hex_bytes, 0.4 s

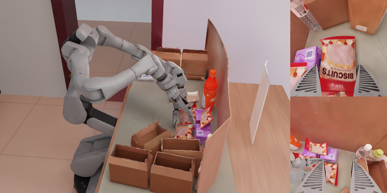R 228 954 1289, 59 81 2, 3 0 -100, 84. L 242 1195 1417, 10 84 -54, -94 26 23, 119. Camera 1256, 0 56 83, 100 0 0

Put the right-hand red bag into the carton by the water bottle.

7E07FB8168017ED7FF4A68008028FB8008008000E1
